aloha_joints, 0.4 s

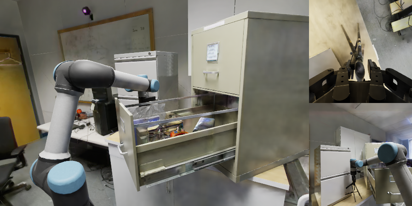R joints -181 -67 82 -105 -90 107, 647 121 223, 0 0 -100, -95 31 0, 30. Camera -245 -558 594, 81 54 -23, 54 -84 -5
[-3.161, -1.172, 1.424, -1.825, -1.573, 1.871, 0.36]

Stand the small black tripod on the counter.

[-3.161, -1.171, 1.425, -1.826, -1.573, 1.871, 0.73]
